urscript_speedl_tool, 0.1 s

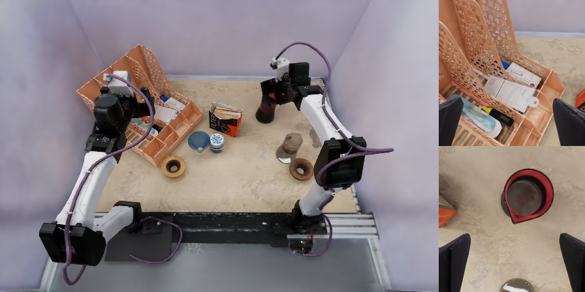R 231 745 645, -25 66 71, 93 -4 37, 91. L -267 638 544, 8 20 98, 100 -7 -7, 91. Camera 955, 1 87 49, 100 -1 0

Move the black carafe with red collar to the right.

speedl(in_tool([-0.038, 0.003, 0.039, 0.04, -0.23, 0.07]), a=5) # right
rq_move(0) # right
speedl(in_tool([0.000, 0.000, 0.000, 0.00, 0.00, 0.00]), a=5) # left
rq_move(0) # left
